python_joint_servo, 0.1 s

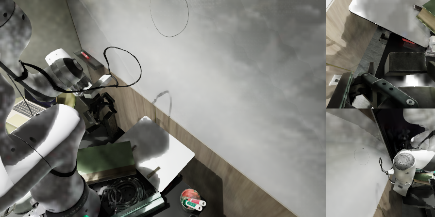R joints 107 22 -50 -146 -16 140 -43, 291 240 93, 21 -51 -83, -92 -39 0, 89. Camera 31 -362 757, 50 51 -70, 71 -70 0
arm.servo_j([1.866, 0.391, -0.871, -2.551, -0.273, 2.451, -0.748])
arm.gripper.move(0.089)

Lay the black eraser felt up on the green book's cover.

arm.servo_j([1.867, 0.378, -0.873, -2.559, -0.270, 2.450, -0.748])
